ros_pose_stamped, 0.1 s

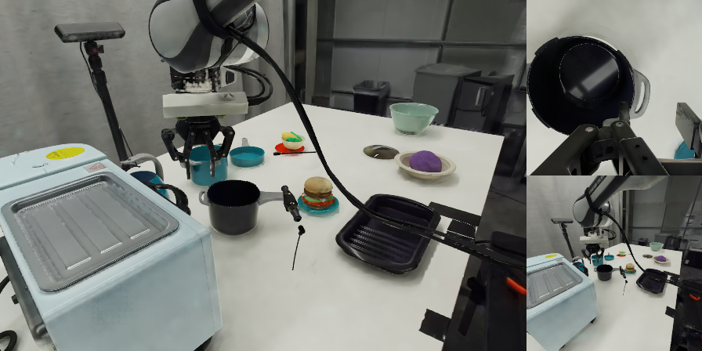R 730 83 141, 5 5 -100, 66 75 7, 44. Camera 294 502 435, 50 -74 -46, -84 -55 -3
pose: {position: {x: 0.7301, y: 0.0830, z: 0.1412}, orientation: {x: 0.354, y: 0.934, z: 0.032, w: 0.013}}
gripper: {position: 0.0440}

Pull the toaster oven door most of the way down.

pose: {position: {x: 0.6899, y: 0.1168, z: 0.1937}, orientation: {x: 0.255, y: 0.948, z: 0.191, w: 0.015}}
gripper: {position: 0.0439}
